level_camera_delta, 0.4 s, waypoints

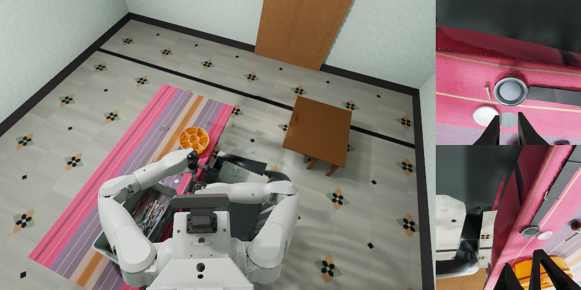R -77 1321 557, -4 86 51, -97 -15 17, 0. L -119 1368 673, 1 100 -1, -22 -1 -97, 15. Camera 1422, 2 84 54, 100 -3 0

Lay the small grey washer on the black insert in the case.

R500500500 L502520498500500500498
